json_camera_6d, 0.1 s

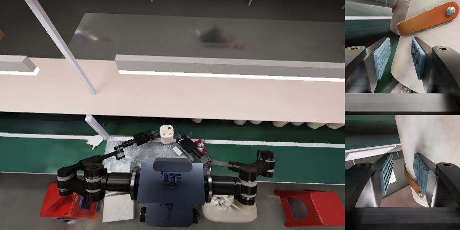R 33 172 1387, -66 -51 56, -75 38 -54, 28. L -130 152 1392, 85 -28 43, 52 56 -65, 29. Camera 1422, 2 -48 -88
{"right": {"position": [0.033, 0.172, 1.387], "rotation": [-0.058, 0.772, 0.633, -0.751, 0.383, -0.537], "gripper": 0.028}, "left": {"position": [-0.130, 0.152, 1.392], "rotation": [0.058, -0.780, -0.623, 0.516, 0.557, -0.650], "gripper": 0.029}}

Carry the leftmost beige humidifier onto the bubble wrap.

{"right": {"position": [0.029, 0.187, 1.379], "rotation": [-0.064, 0.773, 0.632, -0.731, 0.395, -0.557], "gripper": 0.030}, "left": {"position": [-0.129, 0.165, 1.384], "rotation": [0.067, -0.780, -0.623, 0.496, 0.568, -0.657], "gripper": 0.030}}
